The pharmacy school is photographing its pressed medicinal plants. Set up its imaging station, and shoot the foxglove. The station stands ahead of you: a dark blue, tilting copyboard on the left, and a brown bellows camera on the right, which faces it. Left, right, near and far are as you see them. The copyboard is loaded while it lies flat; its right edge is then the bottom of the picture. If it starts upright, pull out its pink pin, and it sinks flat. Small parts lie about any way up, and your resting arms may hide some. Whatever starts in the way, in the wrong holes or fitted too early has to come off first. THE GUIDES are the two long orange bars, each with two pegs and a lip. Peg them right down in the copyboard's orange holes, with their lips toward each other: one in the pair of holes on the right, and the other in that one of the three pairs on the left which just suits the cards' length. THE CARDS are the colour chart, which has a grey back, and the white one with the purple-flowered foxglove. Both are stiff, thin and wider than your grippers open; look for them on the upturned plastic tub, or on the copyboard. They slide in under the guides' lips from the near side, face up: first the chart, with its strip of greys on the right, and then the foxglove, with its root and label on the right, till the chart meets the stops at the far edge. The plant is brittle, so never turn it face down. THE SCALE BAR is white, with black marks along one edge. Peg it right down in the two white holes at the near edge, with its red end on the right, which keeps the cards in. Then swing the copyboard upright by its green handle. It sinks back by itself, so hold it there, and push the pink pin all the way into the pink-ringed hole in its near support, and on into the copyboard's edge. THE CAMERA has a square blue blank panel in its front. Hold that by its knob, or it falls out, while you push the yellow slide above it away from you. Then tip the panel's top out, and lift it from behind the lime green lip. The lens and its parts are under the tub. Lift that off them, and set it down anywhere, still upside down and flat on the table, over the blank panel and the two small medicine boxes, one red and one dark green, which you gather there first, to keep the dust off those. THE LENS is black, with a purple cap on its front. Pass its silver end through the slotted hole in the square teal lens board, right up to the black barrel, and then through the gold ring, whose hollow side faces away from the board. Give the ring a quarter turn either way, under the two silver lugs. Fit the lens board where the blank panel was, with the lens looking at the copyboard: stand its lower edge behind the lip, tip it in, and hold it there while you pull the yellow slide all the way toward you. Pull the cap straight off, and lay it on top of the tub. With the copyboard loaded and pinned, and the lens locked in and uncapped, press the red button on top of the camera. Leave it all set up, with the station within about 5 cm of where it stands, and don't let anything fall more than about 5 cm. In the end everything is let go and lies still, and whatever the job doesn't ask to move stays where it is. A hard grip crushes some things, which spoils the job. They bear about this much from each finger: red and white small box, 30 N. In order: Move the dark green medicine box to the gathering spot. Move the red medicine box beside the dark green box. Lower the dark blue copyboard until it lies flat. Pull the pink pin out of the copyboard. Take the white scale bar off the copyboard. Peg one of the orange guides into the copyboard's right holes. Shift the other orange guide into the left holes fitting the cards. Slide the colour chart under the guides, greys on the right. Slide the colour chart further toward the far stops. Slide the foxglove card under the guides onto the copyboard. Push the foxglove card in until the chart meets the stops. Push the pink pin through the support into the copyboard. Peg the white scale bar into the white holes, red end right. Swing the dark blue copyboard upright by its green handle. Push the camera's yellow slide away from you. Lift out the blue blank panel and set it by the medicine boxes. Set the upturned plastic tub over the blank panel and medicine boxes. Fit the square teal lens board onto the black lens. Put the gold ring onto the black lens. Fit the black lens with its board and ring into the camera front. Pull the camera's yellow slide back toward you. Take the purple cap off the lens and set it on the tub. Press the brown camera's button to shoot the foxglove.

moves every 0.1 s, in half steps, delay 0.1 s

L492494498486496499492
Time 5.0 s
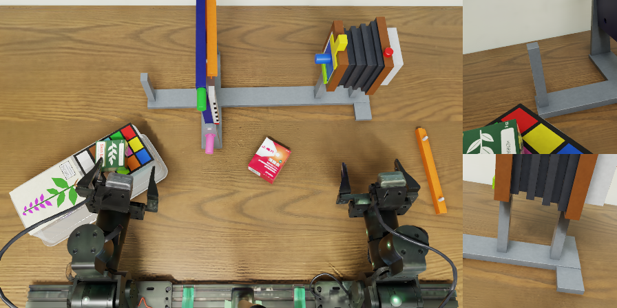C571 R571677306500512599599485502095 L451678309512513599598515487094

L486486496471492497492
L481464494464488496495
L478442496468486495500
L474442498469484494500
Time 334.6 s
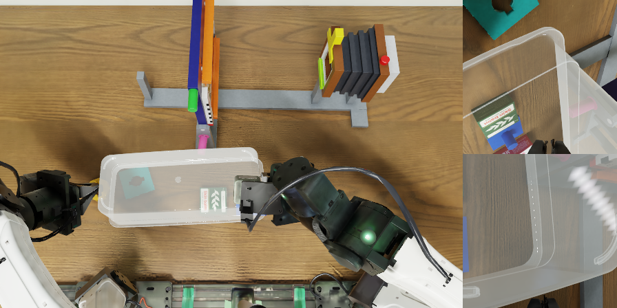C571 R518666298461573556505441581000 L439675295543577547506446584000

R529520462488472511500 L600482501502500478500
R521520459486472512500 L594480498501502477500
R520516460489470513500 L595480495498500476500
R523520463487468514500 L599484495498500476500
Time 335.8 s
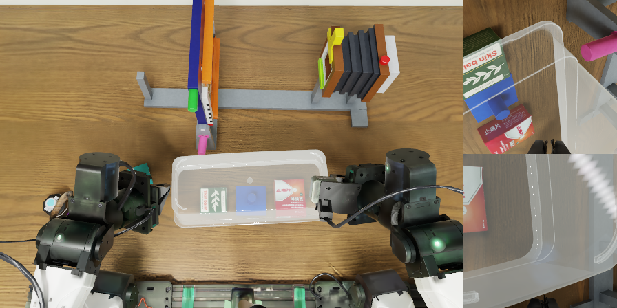C571 R551673298465575556505442582000 L471680296546576546505447584000

R459526474494470523500 L538492498501504486500
R461524478494472523500 L536490499503506485500
R463526477493474524500 L539492497503510485500
R461524478494474523500 L539488497503510485500
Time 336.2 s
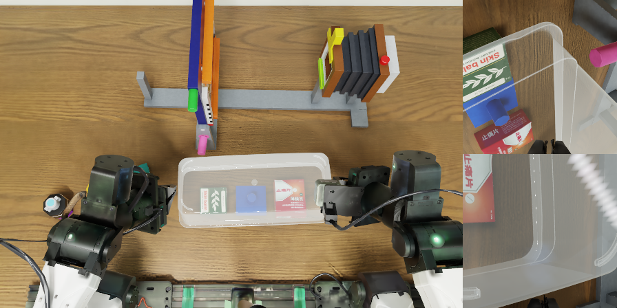C571 R553677298463576554503443582000 L473683296544577546502448585000

R461524478494476523500 L538486498504510486500
R461524478494476523500 L538486498504512486500
R461524478493478524500 L538486498504512486500
R461520478493478524500 L538484498504512486500
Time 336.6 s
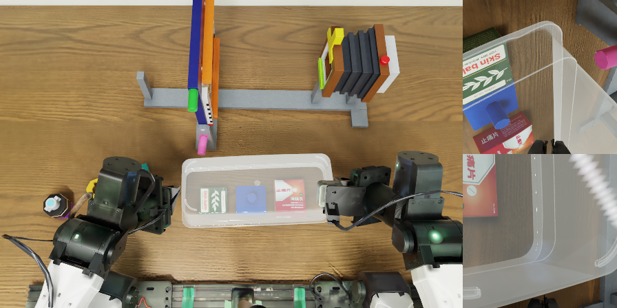C571 R554679299463576554502443582000 L475684296544577547502447585000

R458514477493478524500 L534480496504512486500
R456510476495478525500 L532478496504512486500
R454508477495478525500 L530476497504512486500
R453506475495478525500 L530476497504512486500
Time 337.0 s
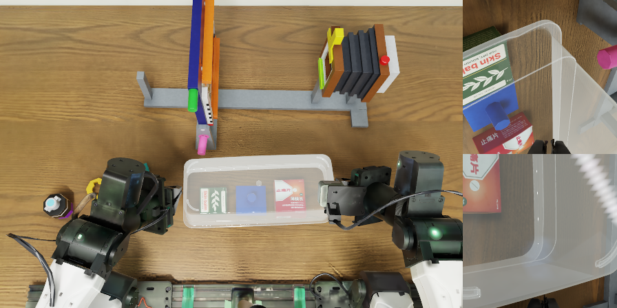C571 R555681299463576553501443582000 L476685296544577547502447585000

R453506475495480525500 L530476497504512486500
R454506477495480525500 L530476497504514486500
R454506477495480525500 L530476497504514486500
R453506475495480525500 L530476497504514486500
R449514473495482525500 L526484502504516486500
R443524469495484525500 L520494508504518486500
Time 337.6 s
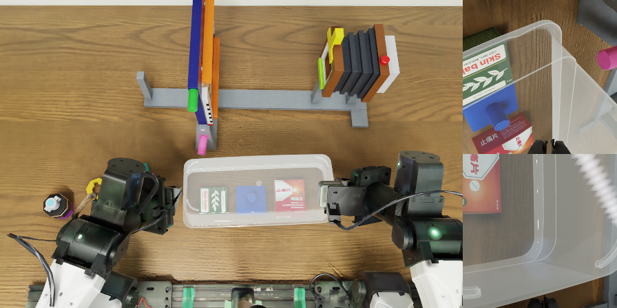C571 R555681299463576553501443582000 L476685297544577547501447585000

R441534466493486524500 L520502508504520486500
R445536466490488524500 L523506506505522484500
R453542471490488524500 L530508500505524484500
R455546472490488524500 L532512496505524484500
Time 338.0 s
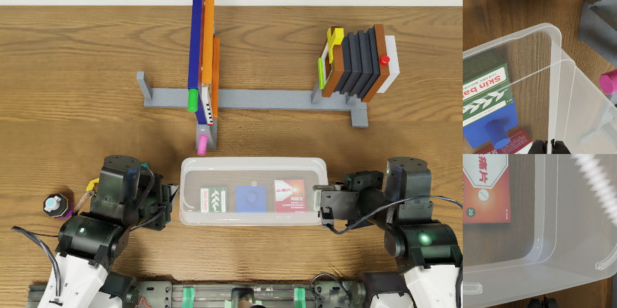C571 R552685298462575554502442582000 L473690299543577547502447585000

R458548472492486523500 L535514493505522484500
R459542474492486523500 L536510492505522484500
R459534474492484523500 L536502492502520483500
R461528473492484523500 L538496491502520483500
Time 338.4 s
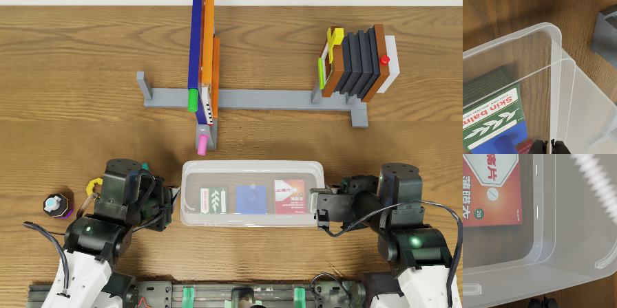C571 R552691298463575555503442581000 L473696299544577546503447585000

R460526472491484521500 L538494491504520482500
R462526471491484521500 L538492491505520484500
R464526471493484522500 L540490490505518484500
R464526471493484522500 L542492489503518485500
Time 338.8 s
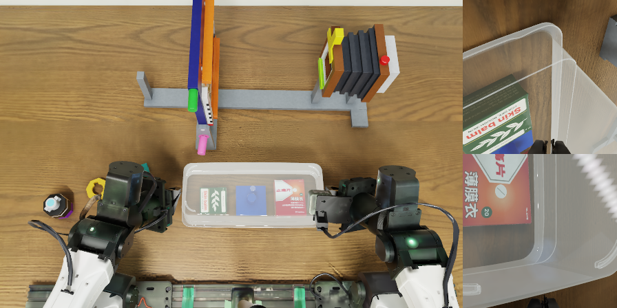C571 R553694298463575555504442581000 L474699299544577547503447585000

R463522470493482522500 L540494486501518486500
R460516472493480522500 L537492485499518485500
R459514470493480522500 L537490485499518485500
R459514470492480523500 L537488485499518485500
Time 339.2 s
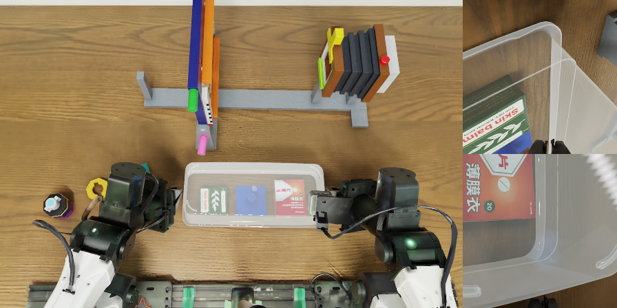C571 R553695298464575556504442581000 L474699300545576548504445584000

R459514470492480523500 L537488485499518485500
R457514471492480523500 L536488483499516485500
R457514471492480523500 L534488484499516485500
R457514471492480523500 L534490484499516485500
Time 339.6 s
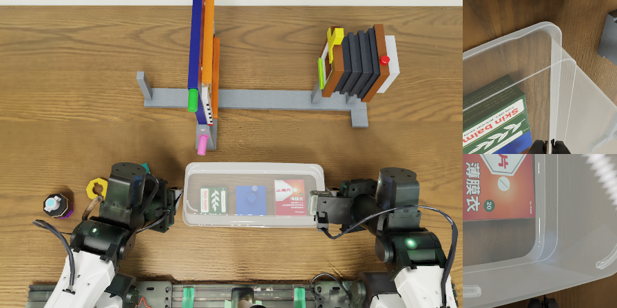C571 R554695298464575556504442581000 L474699300545576548504445583000

R457514471492480523500 L534490484497518486500
R457514471492480523500 L534490484497518486500
R471516470492482520500 L520490487498514488500
R482518471492484518500 L509492491499512489500
R490518473492486515500 L499492494500510491500
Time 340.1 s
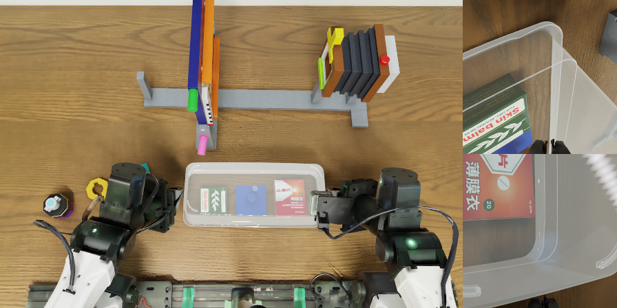C571 R554695298463574556505442581000 L475699299546575547503446584000

R489518474491486514500 L498492496502508495500
R492518477493490508500 L491494500504506498500
R499518480494492506500 L486496503
R504518482493496504500 L480498504502500504500
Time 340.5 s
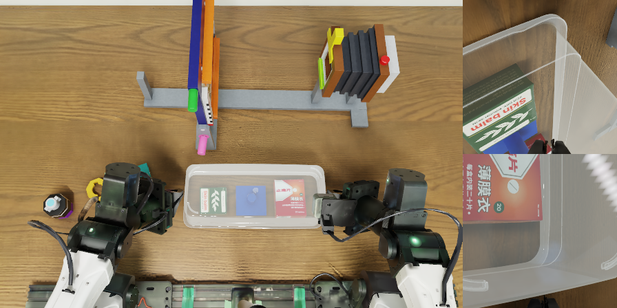C571 R554696297459574554503442582000 L475699298550574544504447585000

R509518484493498504500 L476500506504500507500
R512516484494498501500 L473498510504498507500
R511514487 L473496512506498508500
R506512490 L480494513506498506500
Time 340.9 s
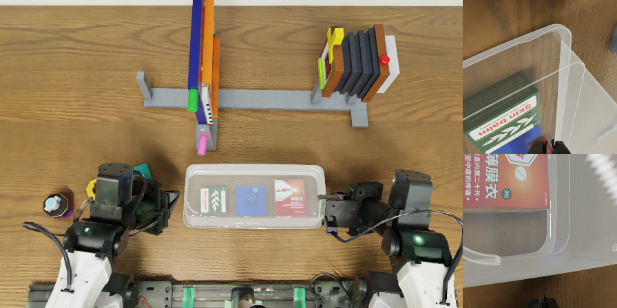C571 R556697296459575553504444583000 L472700298550575544504448585000

R500508491 L486492512507498505500
R497506490 L488492511505498504500
R497506490 L488492511505498504500
R497506490 L488492511505498504500
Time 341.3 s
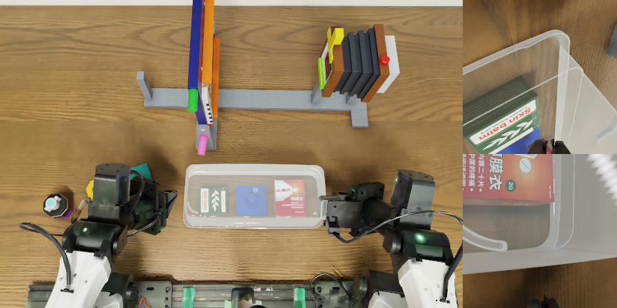C571 R557697296459575552503444583000 L472700298549575544504447585000

R497506490 L488492511505498504500
R496506493 L491492509505498504500
R497504495 L493492508
R497506495 L496492509
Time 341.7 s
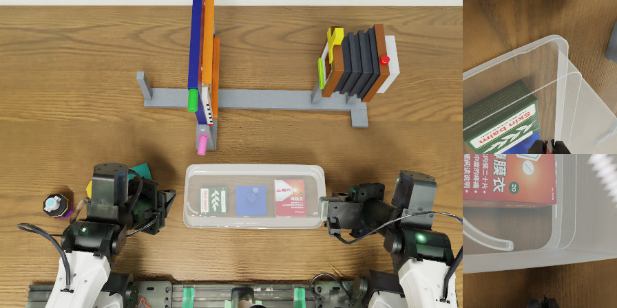C571 R557697295458575552503444583000 L471700298549575545505447585000

R500506496 L496492509
R500506496 L495494507
R500506496 L496496505
R500506496 L497498504
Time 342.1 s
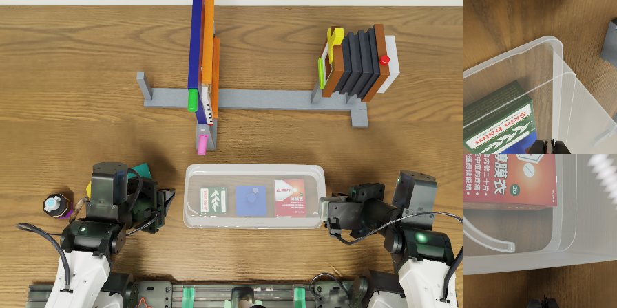C571 R557697295457574551503444583000 L470699299548575546505446584000

R498506496
R498506496
R499504498
hold
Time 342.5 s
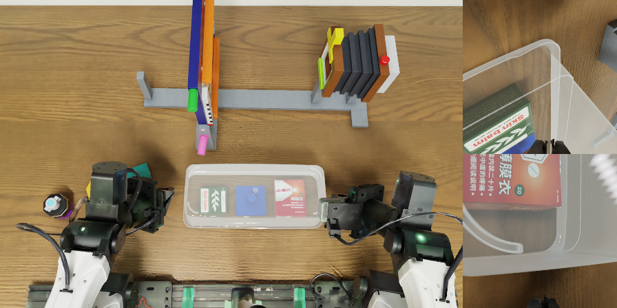C571 R557698295457575551503445583000 L470699299547575546505446584000

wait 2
L501496502502500499500
L501492502504500500500
R505456502 L489444506504502500500
R508412502498502501500 L476400510505502502500
R491384516503504505540 L477400512511510508540
R473382530510504510540 L486430503512518514540
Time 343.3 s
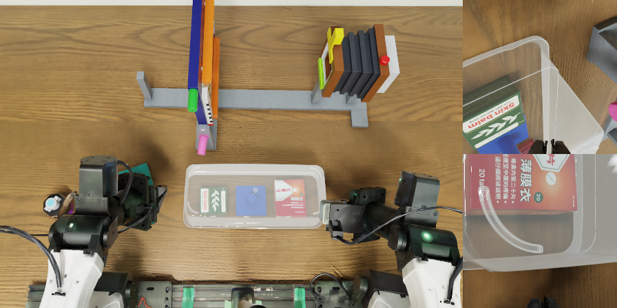C571 R556693292457577546504451587008 L467690300544577546504447585008

R455404517500506518540 L488468486505524518540
R442416510492510523535 L486486487505524522540
R436422512489514526526 L488494490507524526540
R433430511484516529509 L488504490506524528521
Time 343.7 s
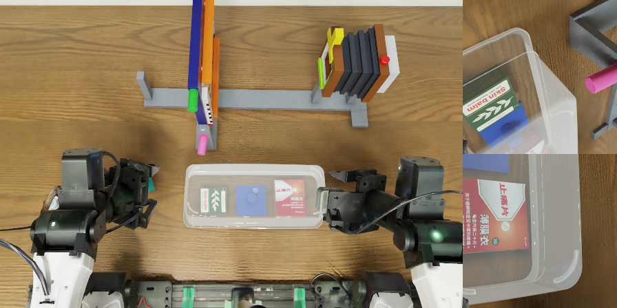C571 R549679294450574546508451587069 L464683298542579545516445582075

R431440512480520531500 L485508490503524530506
R426442514480520531500 L486510487502526533500
R432450513484520529500 L487510489503524530500
R431460514482522530500 L487508489504524532500
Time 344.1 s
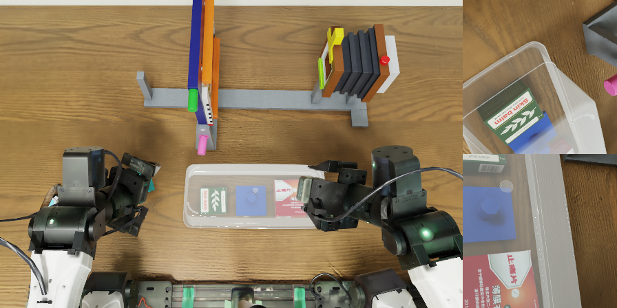C571 R536673294441570540517463591073 L462683297535584541532448579088

R423468514481522533500 L484508488504524534500
R433476511481520528500 L485506490504522529500
R436496507477520528500 L484506491504522529500
R431512507474520528500 L485506490504524532500
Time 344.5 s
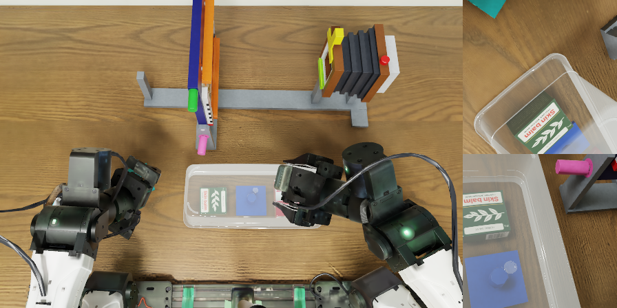C571 R523669295432562539527472592073 L460684295527588539548452574088

R437524502475518525500 L488506490504522529500
R437530502472518524500 L485508492505520531500
R435532505473518526500 L482510492504520532500
R433528506475516525500 L482510492503520530500
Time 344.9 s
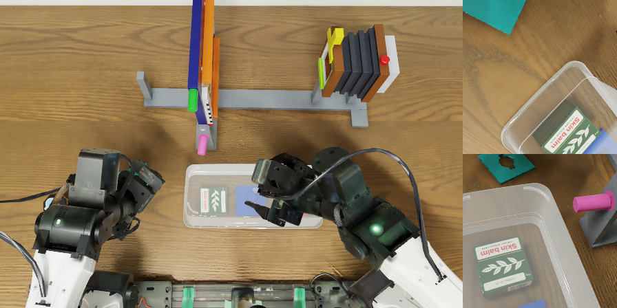C571 R511672296425556536534487593073 L458685294518590538561459567088

R440538511478514514500 L480514492503524535500
R443542521485512506500 L480518492505526538500
R465530519492510502500 L477528494503530544500
R486516512496508500500 L473536496504528546500
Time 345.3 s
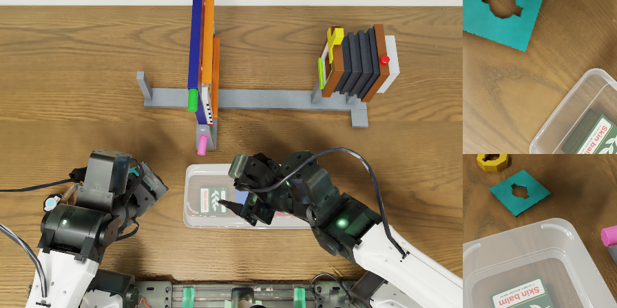C571 R500678297422552533538499592073 L457685294509592539575468558088

R498500508500506500500 L470550500503528548500
R497496506 L471556504501528549500
R498496505 L470560507501528549500
R498496505 L470560507499526546500
